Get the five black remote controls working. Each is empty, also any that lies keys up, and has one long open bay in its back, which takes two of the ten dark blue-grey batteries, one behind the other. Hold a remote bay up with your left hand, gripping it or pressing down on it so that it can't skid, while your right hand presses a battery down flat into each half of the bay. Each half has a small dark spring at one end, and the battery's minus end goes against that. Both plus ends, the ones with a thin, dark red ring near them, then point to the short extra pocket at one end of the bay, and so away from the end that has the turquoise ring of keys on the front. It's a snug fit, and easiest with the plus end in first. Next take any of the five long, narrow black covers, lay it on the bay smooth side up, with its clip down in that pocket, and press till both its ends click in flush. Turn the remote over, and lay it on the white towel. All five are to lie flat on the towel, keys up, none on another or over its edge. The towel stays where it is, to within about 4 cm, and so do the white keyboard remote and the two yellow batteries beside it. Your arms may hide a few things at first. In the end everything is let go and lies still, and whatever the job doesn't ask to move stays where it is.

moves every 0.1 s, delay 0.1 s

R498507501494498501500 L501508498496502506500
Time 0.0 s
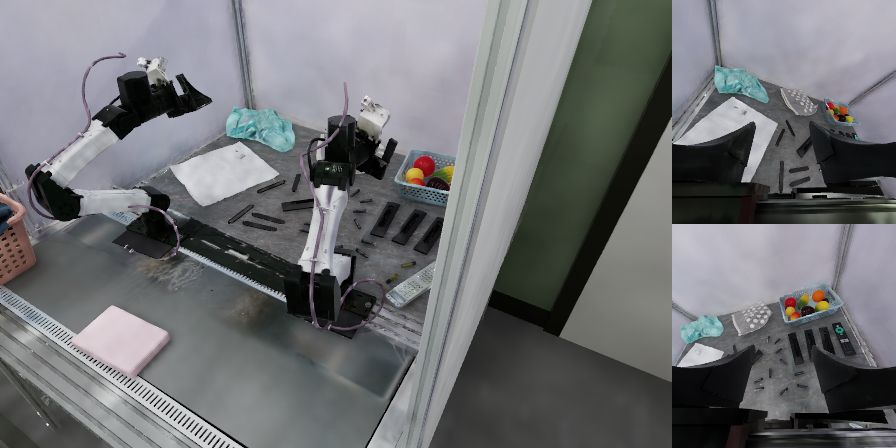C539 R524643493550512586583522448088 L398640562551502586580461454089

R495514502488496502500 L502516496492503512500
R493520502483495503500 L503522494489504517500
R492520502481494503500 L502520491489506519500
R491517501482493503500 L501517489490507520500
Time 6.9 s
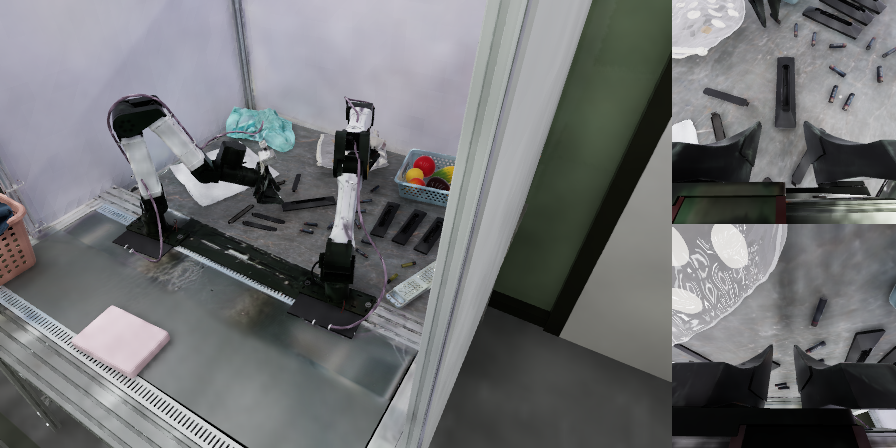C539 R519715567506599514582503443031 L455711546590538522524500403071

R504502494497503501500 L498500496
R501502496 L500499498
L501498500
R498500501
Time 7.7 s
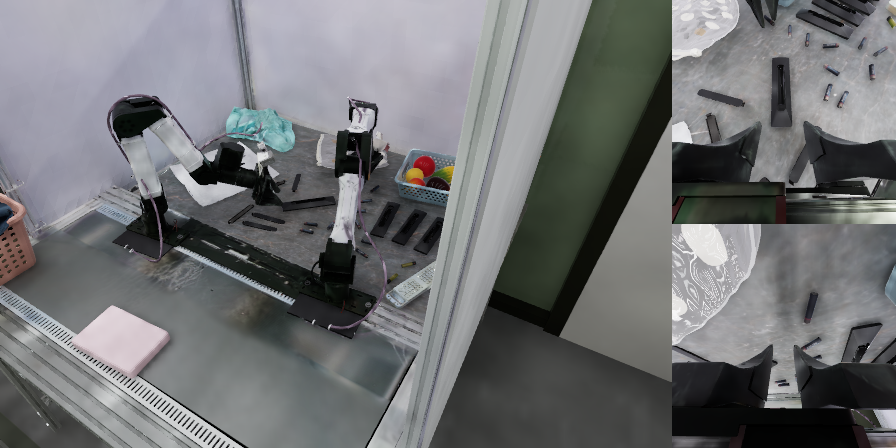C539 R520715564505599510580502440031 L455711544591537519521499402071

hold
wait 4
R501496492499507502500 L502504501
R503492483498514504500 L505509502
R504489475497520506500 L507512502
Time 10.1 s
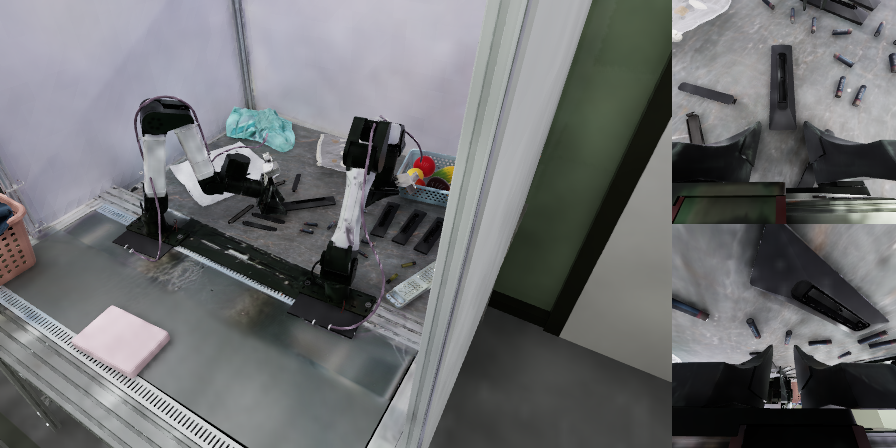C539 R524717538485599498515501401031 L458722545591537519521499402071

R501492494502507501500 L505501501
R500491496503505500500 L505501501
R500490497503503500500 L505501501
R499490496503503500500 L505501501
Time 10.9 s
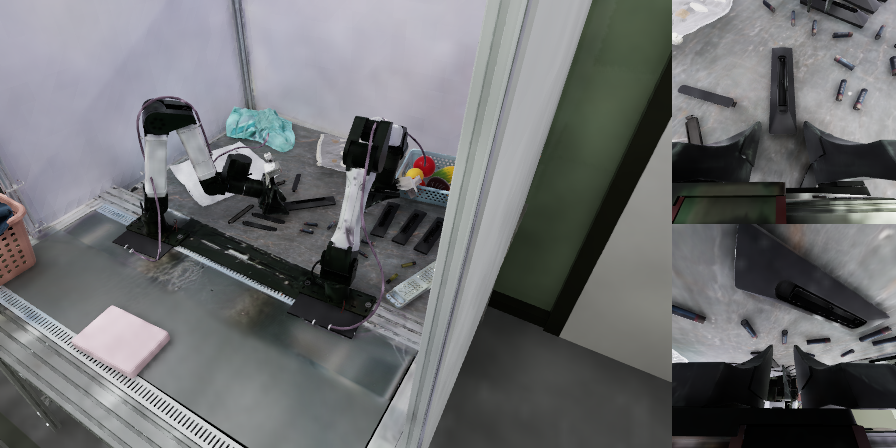C539 R525716536484599501508502400031 L459722545591536520522499402071

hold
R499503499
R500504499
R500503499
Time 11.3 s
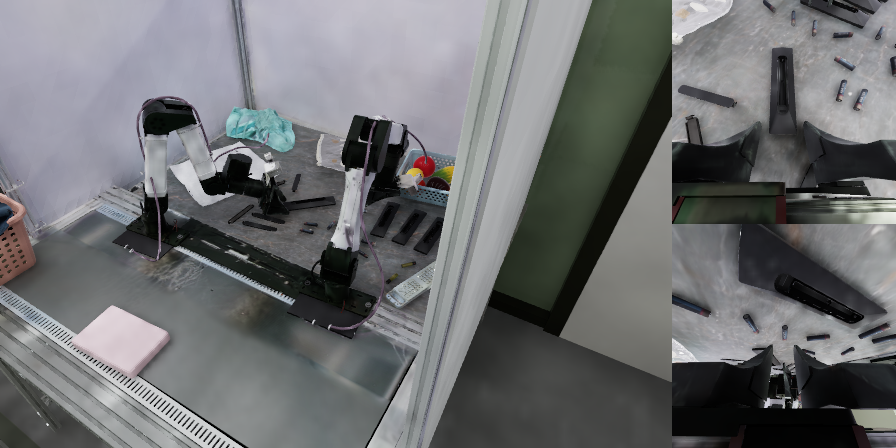C539 R525715536484599503507504400031 L459722545591536520522499402071

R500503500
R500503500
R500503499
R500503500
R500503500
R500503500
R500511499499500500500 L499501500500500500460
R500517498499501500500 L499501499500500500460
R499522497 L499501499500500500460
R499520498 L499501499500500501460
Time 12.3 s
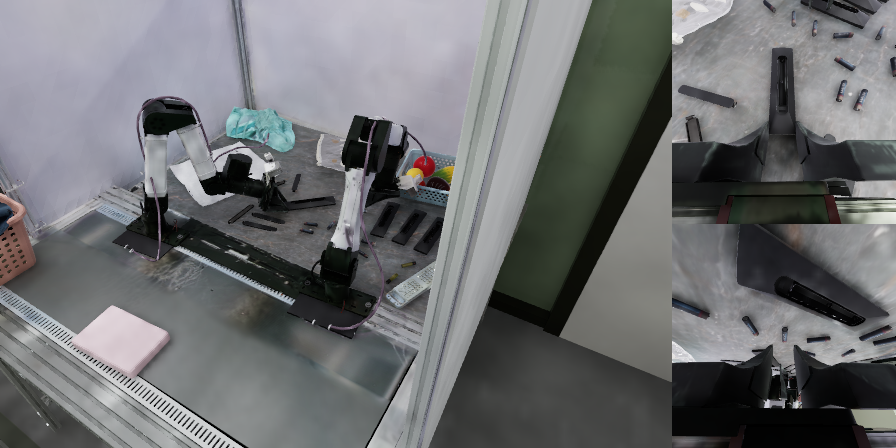C539 R524716536484599503507504400031 L459722545591536520522499402044

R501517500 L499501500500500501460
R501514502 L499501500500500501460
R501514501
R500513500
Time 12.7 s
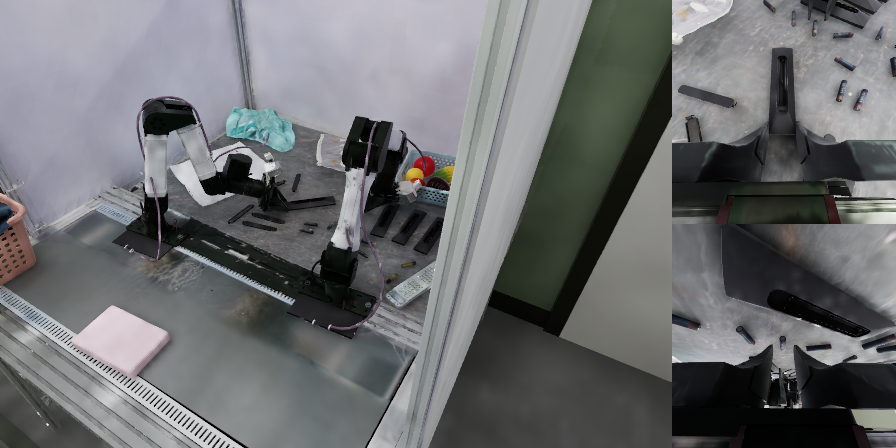C539 R524720535484599503507504400031 L459722545591536520522499402044

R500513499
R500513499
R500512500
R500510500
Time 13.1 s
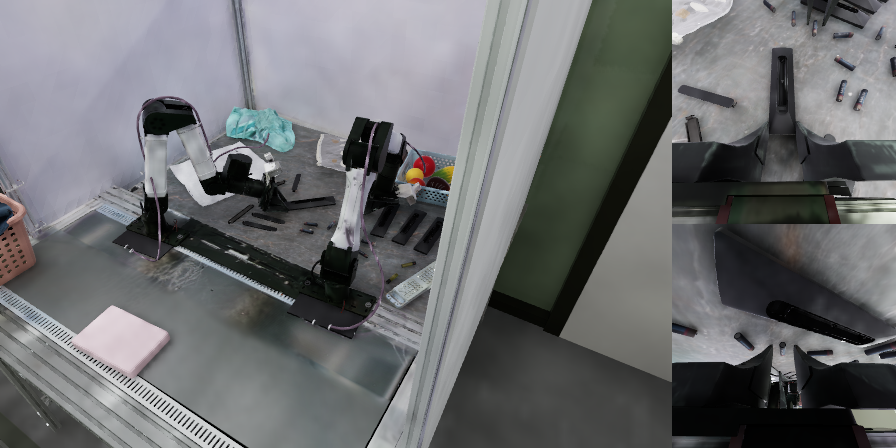C539 R524723535484599503506504400031 L459722545591536520522499402044

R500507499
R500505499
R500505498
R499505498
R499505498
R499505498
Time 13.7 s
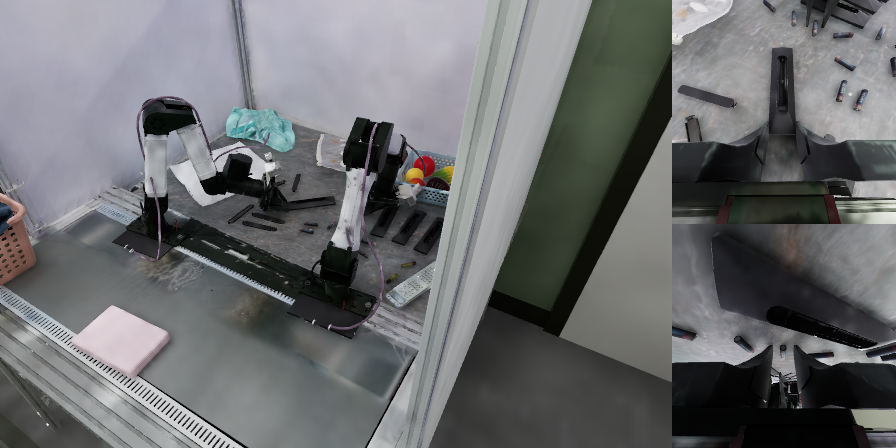C539 R524724535484599503506504400031 L459722545591537520522499402044

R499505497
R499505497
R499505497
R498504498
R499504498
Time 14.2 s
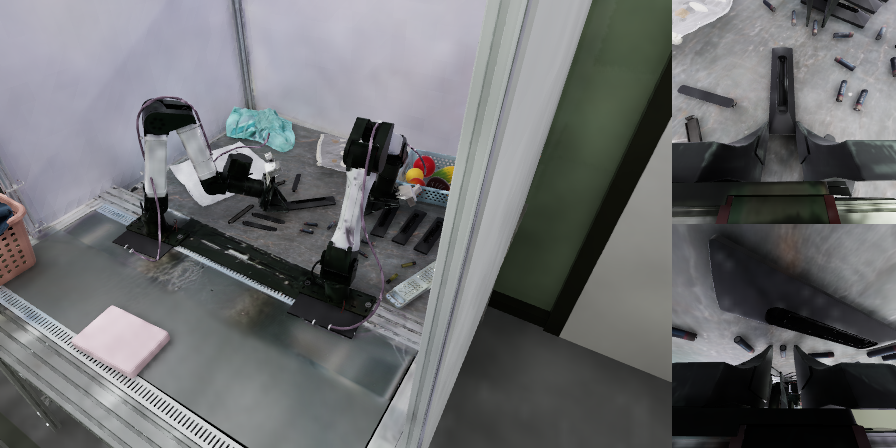C539 R524724535484599504505504400031 L459722545591537520522499402044

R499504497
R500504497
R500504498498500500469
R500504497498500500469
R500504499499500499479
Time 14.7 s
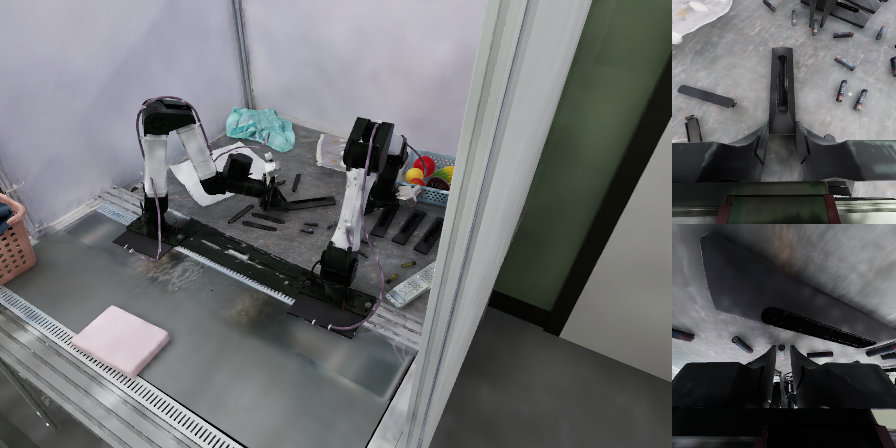C539 R524724535483598502505503400015 L459722545591537520522499402044

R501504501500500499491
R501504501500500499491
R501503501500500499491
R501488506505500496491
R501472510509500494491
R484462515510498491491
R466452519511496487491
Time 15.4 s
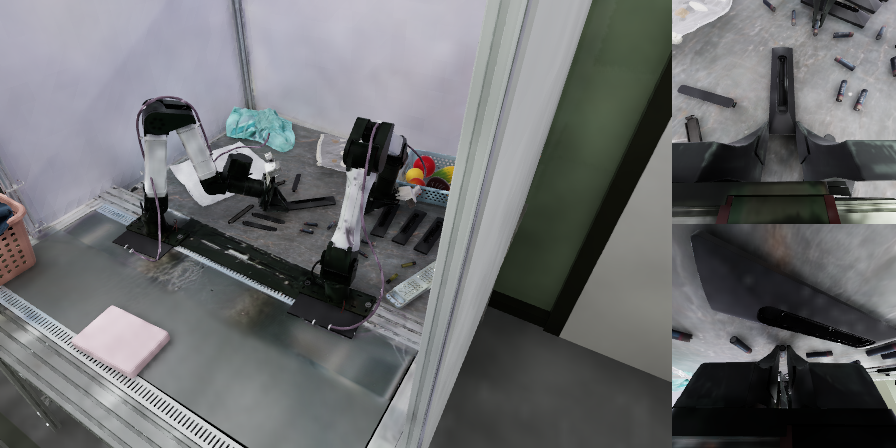C539 R524724534483598503504503400009 L459722545591537520522499402044

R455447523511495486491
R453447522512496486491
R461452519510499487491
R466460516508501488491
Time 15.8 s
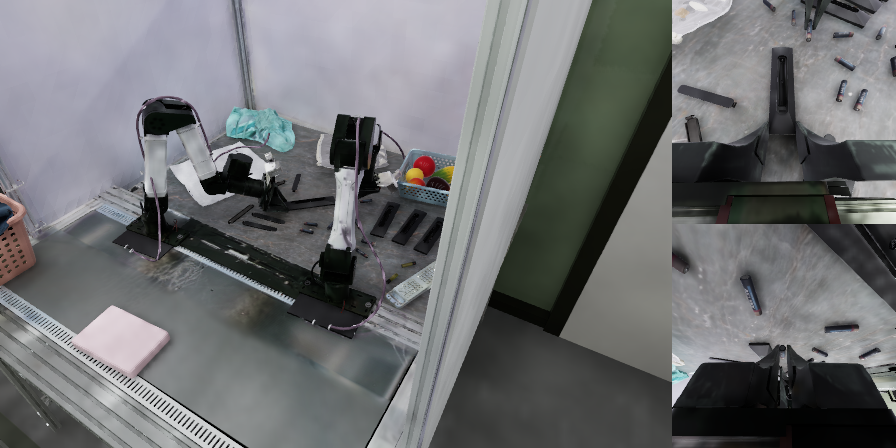C539 R509717539493600507513508401009 L459722545591537520522499402044

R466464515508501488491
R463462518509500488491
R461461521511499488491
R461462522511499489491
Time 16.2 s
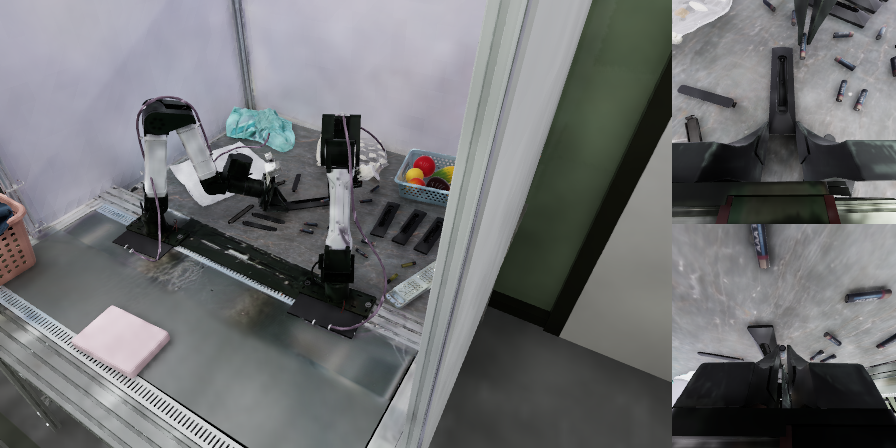C539 R496715541503600507516506402009 L459722545591537520522499402044

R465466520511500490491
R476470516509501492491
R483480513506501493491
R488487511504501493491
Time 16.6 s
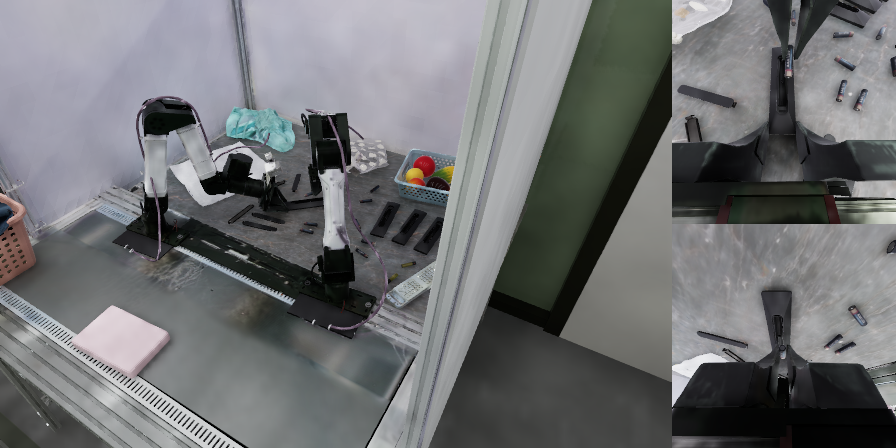C539 R484711545510599512520510403009 L459722545591537520522499402044

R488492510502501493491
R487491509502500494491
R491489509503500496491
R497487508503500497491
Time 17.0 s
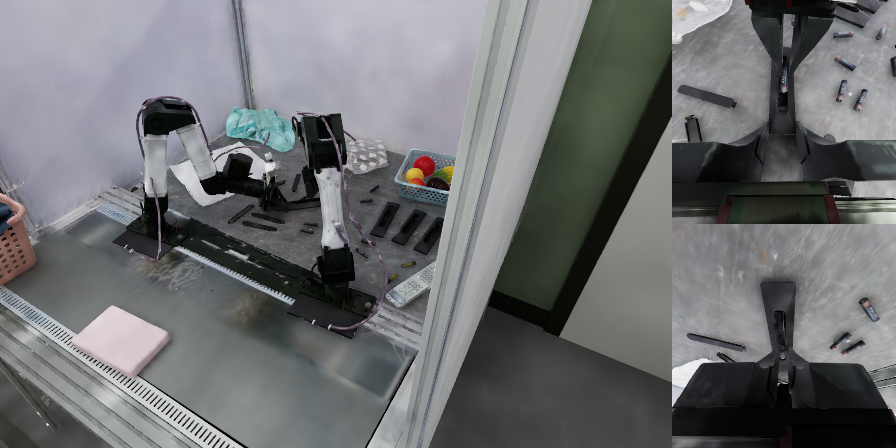C539 R480715545515598509520506402009 L459722545591537520522499402044

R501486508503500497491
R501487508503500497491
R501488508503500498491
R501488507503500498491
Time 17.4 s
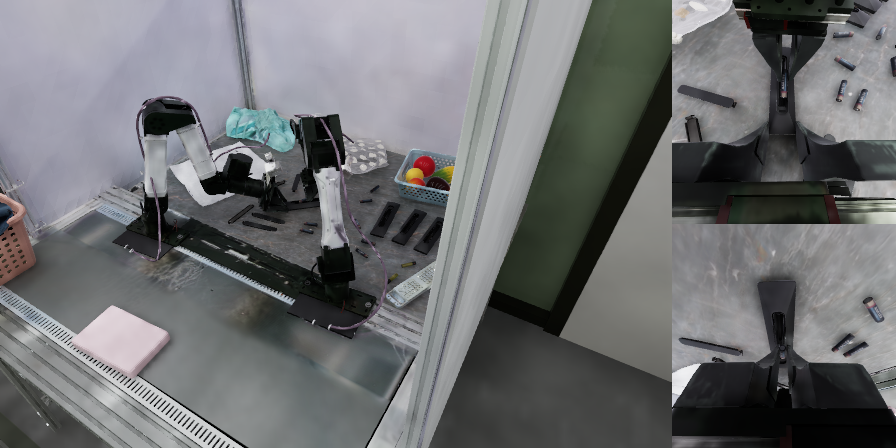C539 R480718545516598507520504402009 L459722545591537520522499402044

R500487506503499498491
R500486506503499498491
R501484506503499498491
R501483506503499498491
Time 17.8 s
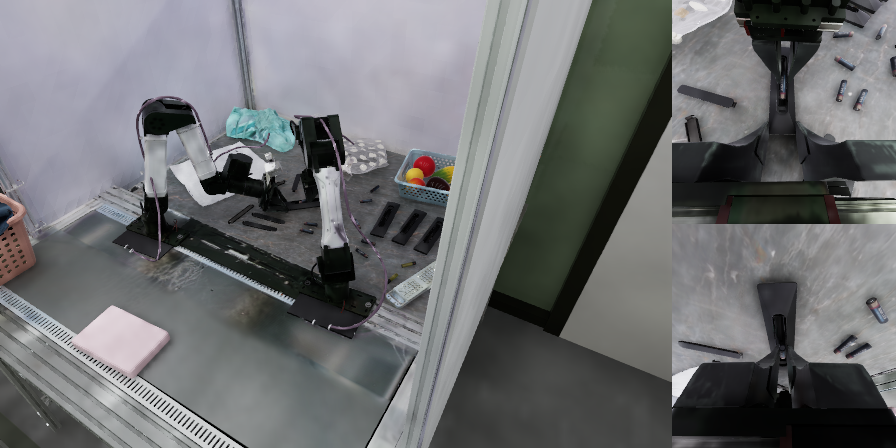C539 R480719545516598507519503402009 L459722545591537520522499402044

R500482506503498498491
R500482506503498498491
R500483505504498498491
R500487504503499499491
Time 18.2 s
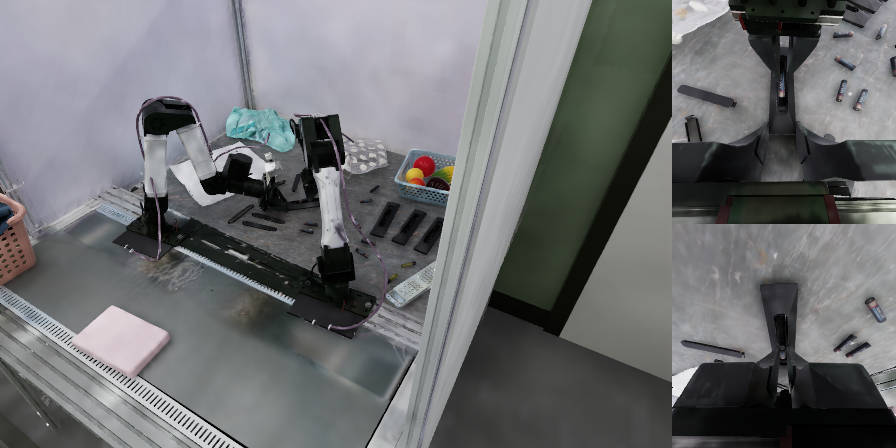C539 R480717546518598507519503402009 L459722545591537520522499402044

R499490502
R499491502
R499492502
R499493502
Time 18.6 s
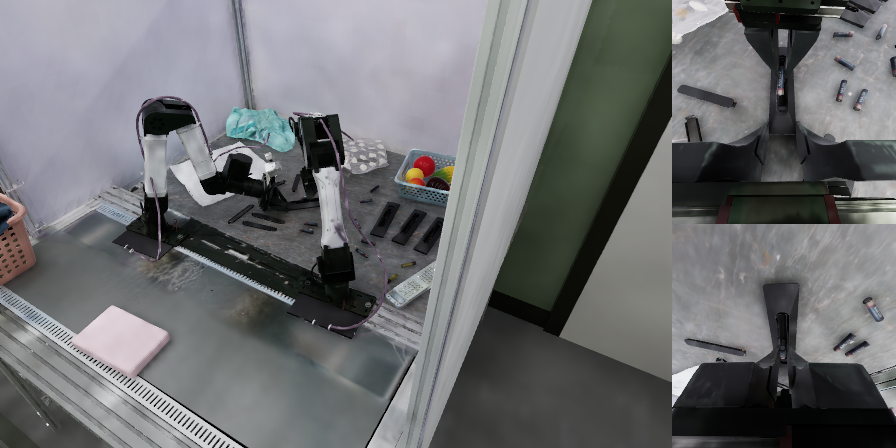C539 R480717546519598507519504402009 L459722545591537520522499402044

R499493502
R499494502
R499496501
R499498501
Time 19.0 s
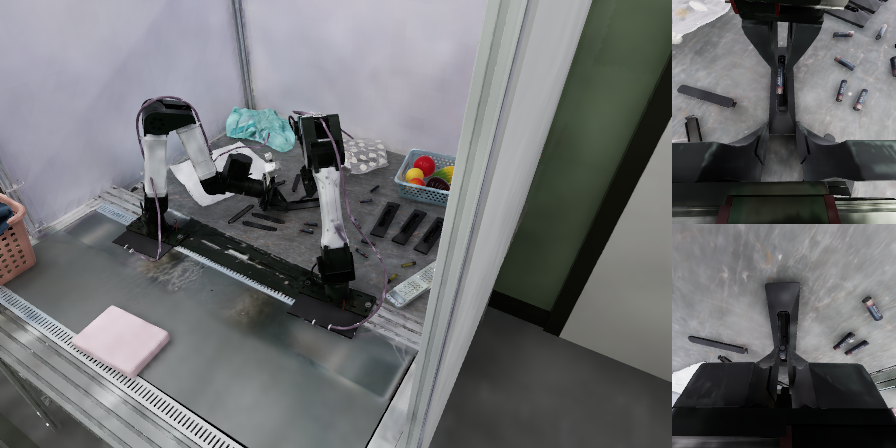C539 R480715547518598509520505402009 L459722545591537520522499402044

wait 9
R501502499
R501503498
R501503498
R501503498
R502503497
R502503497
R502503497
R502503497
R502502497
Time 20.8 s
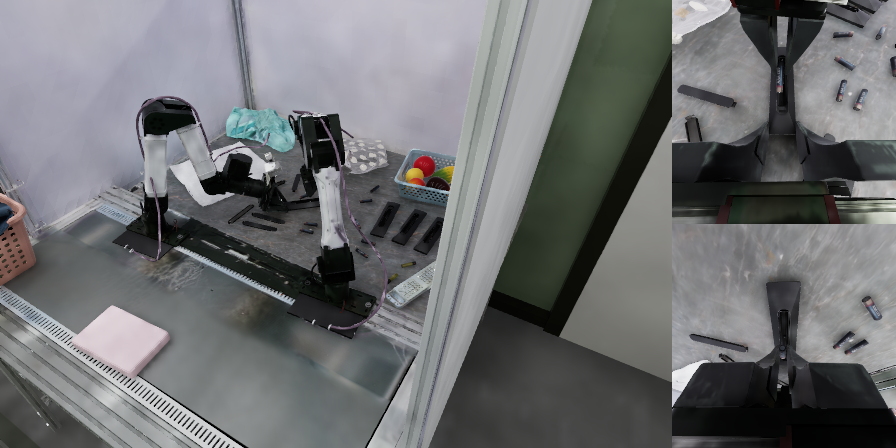C539 R480715547518598509520505402009 L459722545591537520522499402044

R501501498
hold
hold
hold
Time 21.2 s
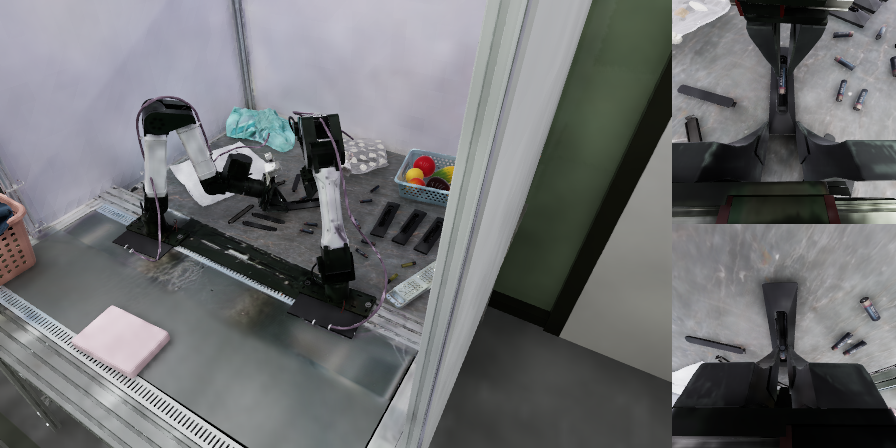C539 R480716546518598508520504402009 L459722545591537520522499402044

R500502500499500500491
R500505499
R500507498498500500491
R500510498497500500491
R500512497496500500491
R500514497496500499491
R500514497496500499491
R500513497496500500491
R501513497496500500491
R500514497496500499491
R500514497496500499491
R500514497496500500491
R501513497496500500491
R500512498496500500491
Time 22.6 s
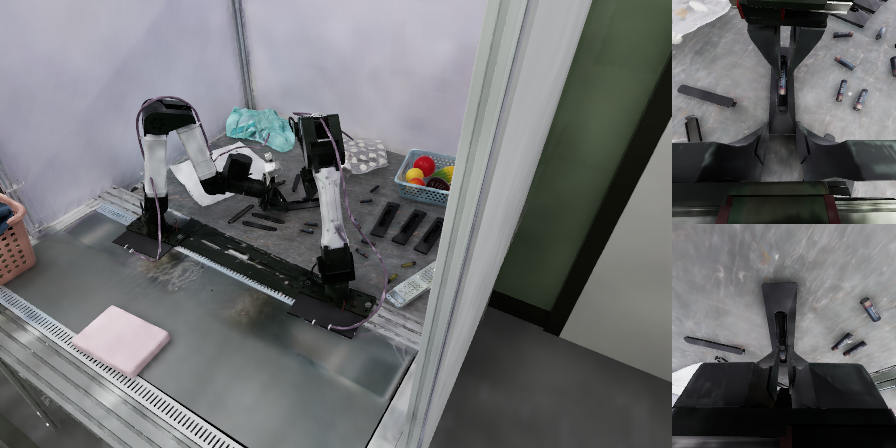C539 R480717546519598507520504402009 L459722545591537520522499402044

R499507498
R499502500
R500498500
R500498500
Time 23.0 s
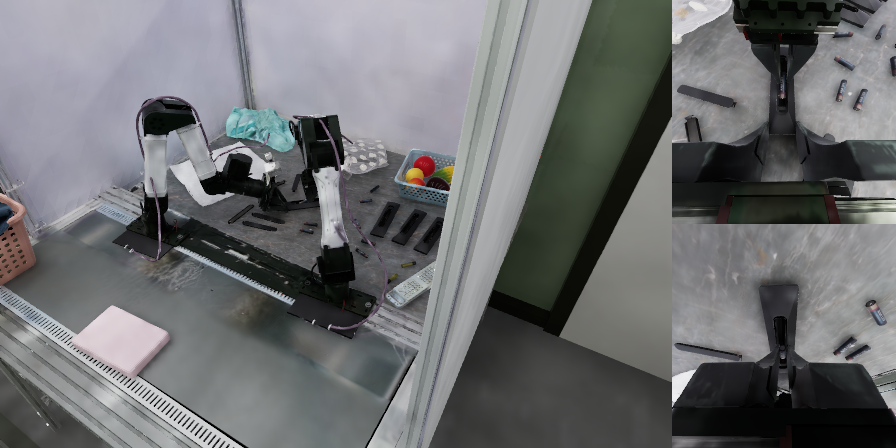C539 R480719546519598506520502402009 L459722545591537520522499402044

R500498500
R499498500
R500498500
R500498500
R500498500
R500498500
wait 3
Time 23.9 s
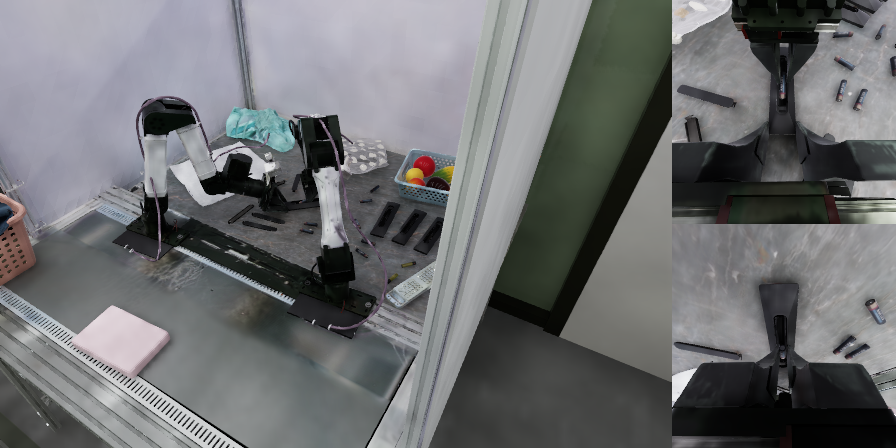C539 R480719546518598505521501402009 L459722545591537520522499402044

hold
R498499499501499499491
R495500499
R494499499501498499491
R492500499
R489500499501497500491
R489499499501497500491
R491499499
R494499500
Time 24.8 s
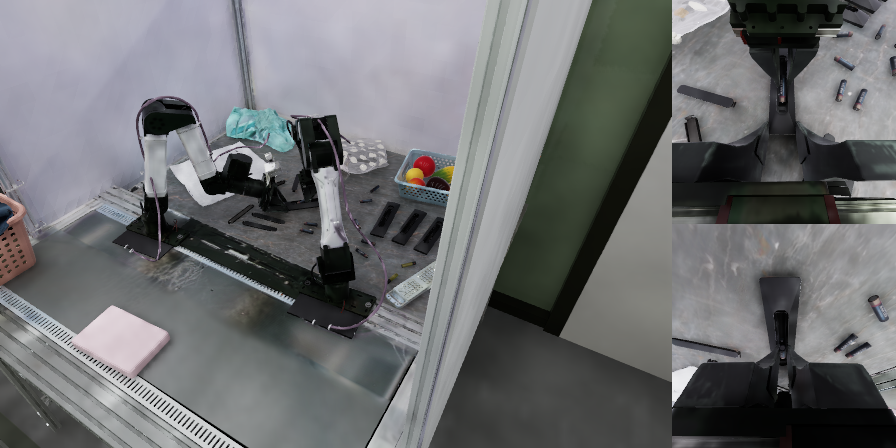C539 R478719545518598506522501403009 L459722545591537520522499402044

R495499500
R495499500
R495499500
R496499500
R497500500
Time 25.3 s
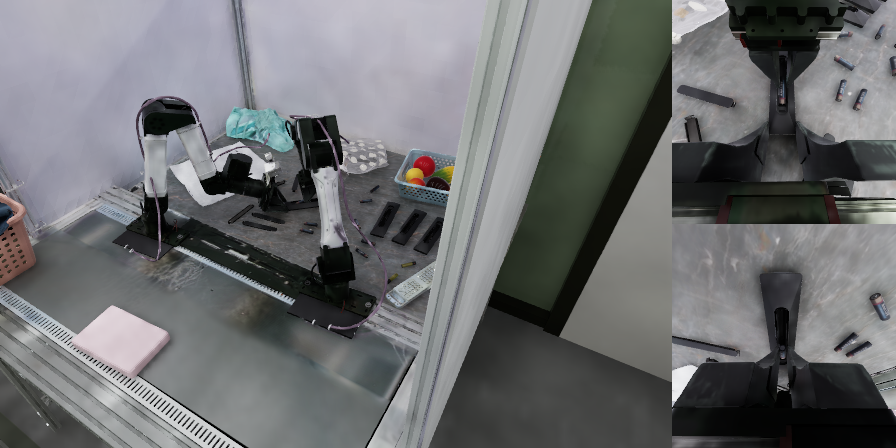C539 R477719545518598506523502403009 L459722545591537520522499402044

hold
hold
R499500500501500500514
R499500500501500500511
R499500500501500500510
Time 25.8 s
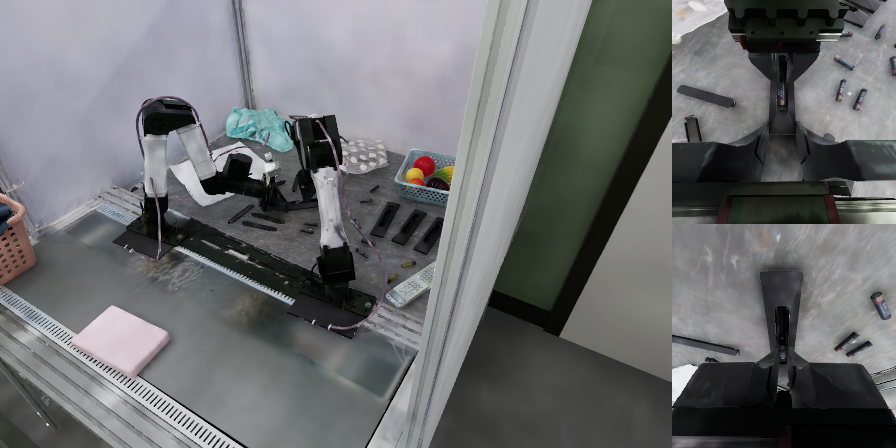C539 R477719545518598506523502403009 L459722545591537520522499402044

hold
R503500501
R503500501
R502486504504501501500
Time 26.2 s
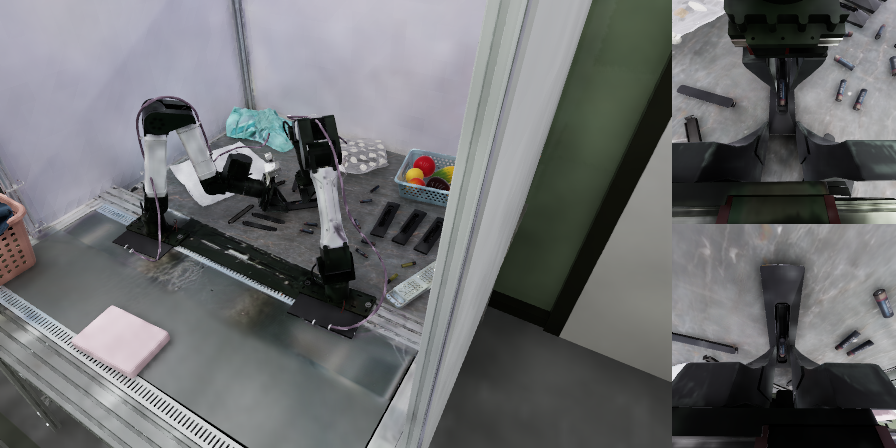C539 R476719545518598506524502403020 L459722545591537520522499402044

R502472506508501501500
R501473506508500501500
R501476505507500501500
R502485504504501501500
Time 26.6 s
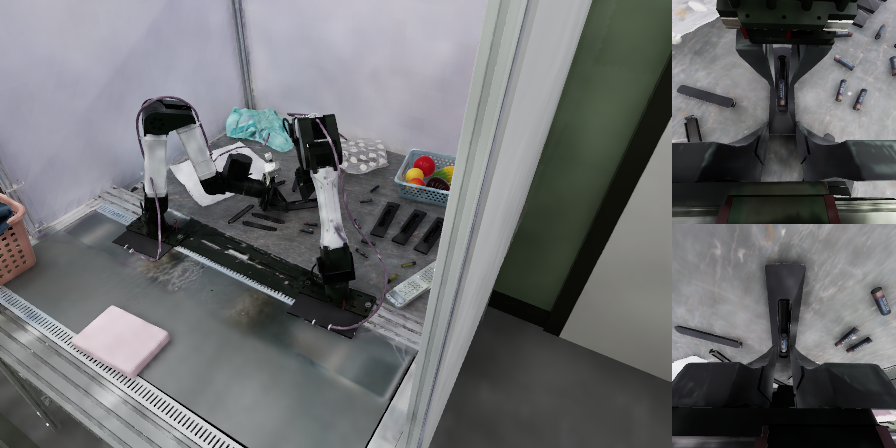C539 R476715546517598510524506403020 L459722545591537520522499402044

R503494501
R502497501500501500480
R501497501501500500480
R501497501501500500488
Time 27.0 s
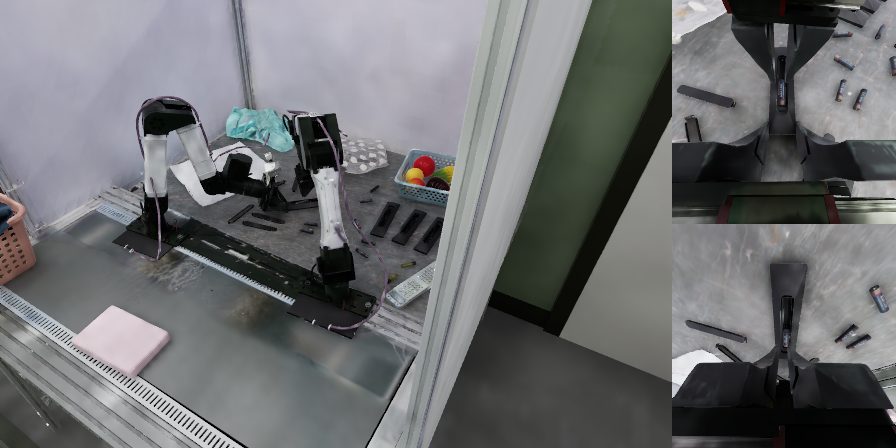C539 R476713546517598512524508403006 L459722545591537520522499402044

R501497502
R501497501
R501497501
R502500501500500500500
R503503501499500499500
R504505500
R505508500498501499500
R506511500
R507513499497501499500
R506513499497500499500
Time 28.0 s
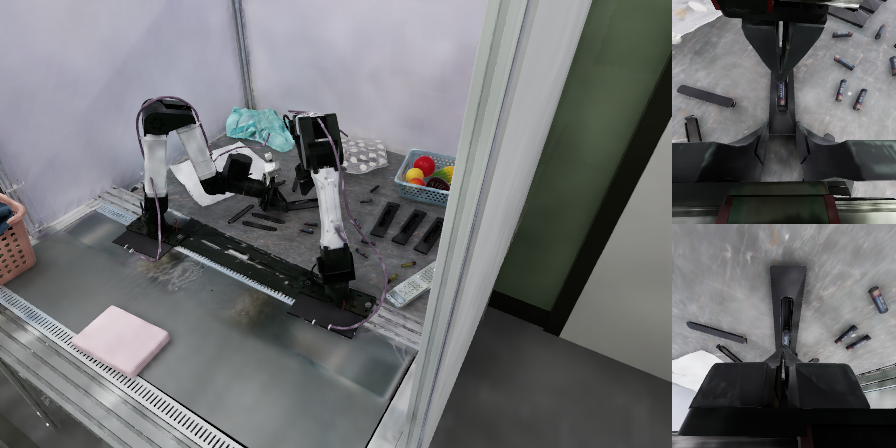C539 R476713546517598512524508403000 L459722545591537520522499402044

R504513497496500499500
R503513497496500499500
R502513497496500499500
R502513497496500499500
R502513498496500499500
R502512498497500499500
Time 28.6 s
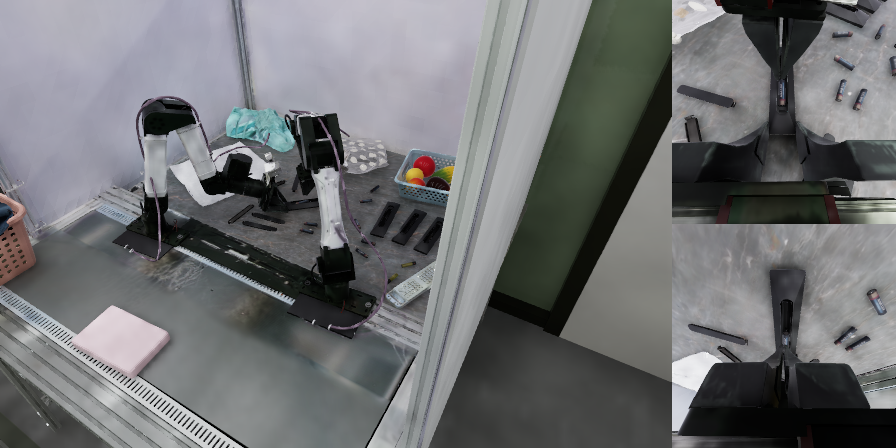C539 R477714546517598511523507403000 L459722545591537520522499402044

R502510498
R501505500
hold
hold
